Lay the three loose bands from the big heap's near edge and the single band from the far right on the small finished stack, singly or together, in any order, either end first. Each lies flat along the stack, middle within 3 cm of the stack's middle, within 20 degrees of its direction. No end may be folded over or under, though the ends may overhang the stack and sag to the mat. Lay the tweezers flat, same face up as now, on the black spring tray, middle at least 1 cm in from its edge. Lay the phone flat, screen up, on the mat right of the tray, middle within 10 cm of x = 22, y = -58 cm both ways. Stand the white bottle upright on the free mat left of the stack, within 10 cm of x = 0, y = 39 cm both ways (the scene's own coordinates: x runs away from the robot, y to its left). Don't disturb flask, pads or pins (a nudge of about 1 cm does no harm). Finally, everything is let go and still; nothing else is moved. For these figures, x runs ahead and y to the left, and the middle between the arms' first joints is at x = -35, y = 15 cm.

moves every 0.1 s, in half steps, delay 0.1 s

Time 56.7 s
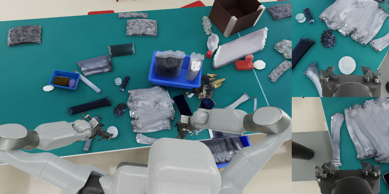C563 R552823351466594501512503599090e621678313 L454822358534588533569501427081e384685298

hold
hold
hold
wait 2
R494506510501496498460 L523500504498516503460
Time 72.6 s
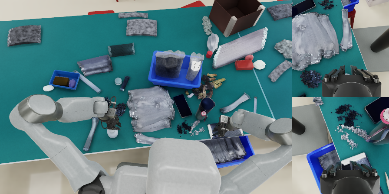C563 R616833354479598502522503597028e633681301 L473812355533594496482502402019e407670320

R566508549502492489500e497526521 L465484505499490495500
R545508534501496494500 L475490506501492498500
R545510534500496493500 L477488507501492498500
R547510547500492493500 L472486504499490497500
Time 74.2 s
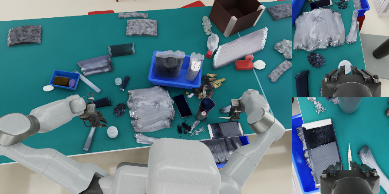C563 R649839382495600498507502600028e624700318 L455801357542591502503501400019e393668300

R510504515 L489498503e502494497
R509502512 L492498502
R507502511499498497500 L491498504500498500500
R507502511 L491496504
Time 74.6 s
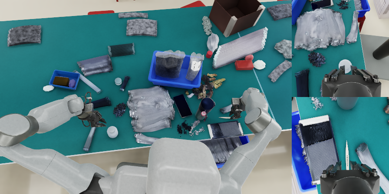C563 R651839384496600497506503600028e623703320 L453801358543590502504500400019e393668299

R504502512 L492498502500496500500
R506502510 L495498501
R503502507
hold
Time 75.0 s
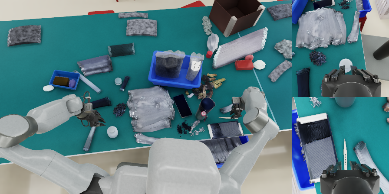C563 R652839386497600497505503600028e622705320 L452800358543590503505501400019e393668299

hold
R498500503
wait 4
R498504499
R498508499501498498500
R497510501
R498510496
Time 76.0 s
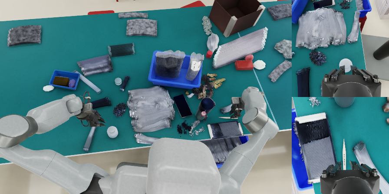C563 R652840387497600498504502600028e622705321 L452800358543590503506500400019e393668299

R500510496
R502512497
R503512499
R502510501
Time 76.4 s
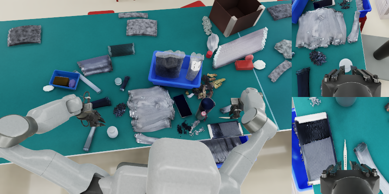C563 R651842386497600498504503600028e622707321 L452800358543590503506500400019e393668299

R499510502
R499510502
R500508500
R502508501
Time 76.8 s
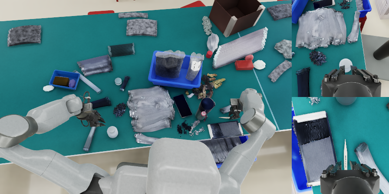C563 R651844386498600497504503600028e621708322 L452800358543590503506500400019e393668298

R501510503
R499508502
R499508502
R500500500
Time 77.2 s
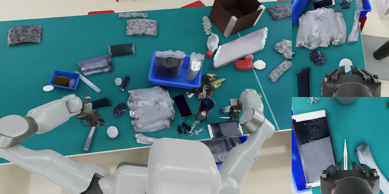C563 R652845386498600498504503600028e621710322 L452800358543590503506500400019e393668298

R500500500
hold
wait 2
R501500498500500500472
R501502498500500500472
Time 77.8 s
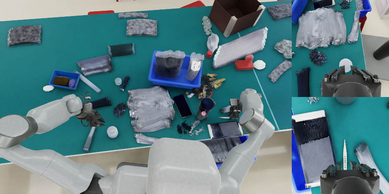C563 R652845386498600498504502600023e621710322 L452800358543590503506500400019e393668298

R500502500500500500482
R501500498500500500493
R500500500500500500493
R500500500500500500493
hold
R500502500
R500506500
R500510500
R500500500
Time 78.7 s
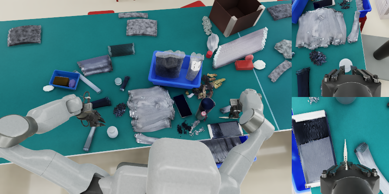C563 R652846386497600498504503600009e621710322 L452800358543590503506500400019e393668298

hold
R500500500
hold
hold
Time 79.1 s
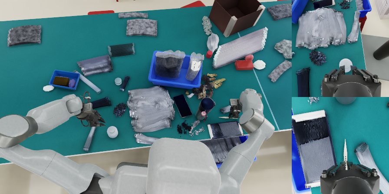C563 R652846386498600498504502600009e621709321 L452800358543590503506500400019e393668298

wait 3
R499468495
R496436491
R490442471
R482468445
R478488436
